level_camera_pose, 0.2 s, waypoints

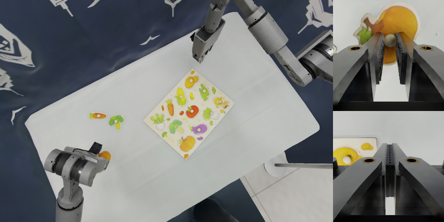R 127 768 381, -1 100 -1, 67 1 74, 0. L -230 779 5, -1 100 1, 93 2 -38, 12. Camera 838, 0 97 23, 100 0 0
R532692345499600499567501574000 L442695251499600501593502462012

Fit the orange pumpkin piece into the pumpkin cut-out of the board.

R531692345500600500568501574000 L455691261499600500593501462008
